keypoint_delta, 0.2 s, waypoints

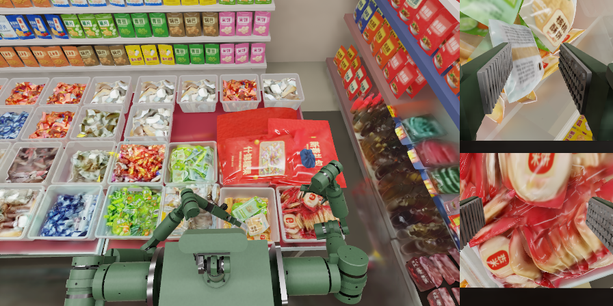R 406 1187 509, 2 100 5, 92 0 -40, 82. L 25 1262 416, 60 80 -8, 66 -54 -52, 41. Camera 1403, 0 83 55, 100 0 0

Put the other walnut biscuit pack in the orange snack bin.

R500500500496500502504500498 L483467503504497497497503502
